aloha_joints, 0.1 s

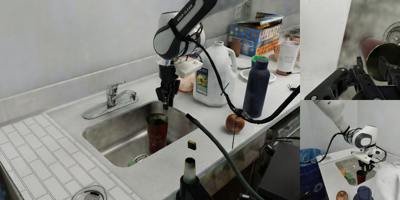R joints -1 25 -8 -115 9 137 -14, 584 -78 35, -5 6 -100, 1 100 6, 32. Camera 116 714 550, 50 -72 -47, -82 -57 0
[-0.011, 0.437, -0.142, -2.015, 0.158, 2.391, -0.244, 0.37]

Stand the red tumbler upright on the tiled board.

[-0.033, 0.460, -0.125, -1.969, 0.195, 2.400, -0.287, 0.36]
